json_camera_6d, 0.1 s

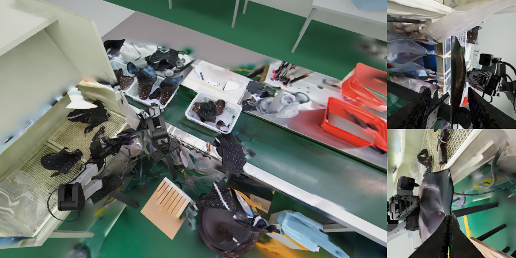R -393 2 1306, -82 51 28, 39 14 91, 3. L -500 86 1262, 44 -48 76, 20 -77 -60, 50. Camera 1315, 0 -51 -86
{"right": {"position": [-0.393, 0.002, 1.306], "rotation": [-0.421, -0.852, 0.311, 0.394, 0.137, 0.909], "gripper": 0.003}, "left": {"position": [-0.500, 0.086, 1.262], "rotation": [-0.875, -0.419, 0.242, 0.204, -0.773, -0.601], "gripper": 0.050}}

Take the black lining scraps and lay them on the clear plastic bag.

{"right": {"position": [-0.393, 0.002, 1.306], "rotation": [-0.421, -0.852, 0.310, 0.394, 0.136, 0.909], "gripper": 0.000}, "left": {"position": [-0.506, 0.068, 1.266], "rotation": [-0.899, -0.396, 0.188, 0.200, -0.752, -0.629], "gripper": 0.050}}
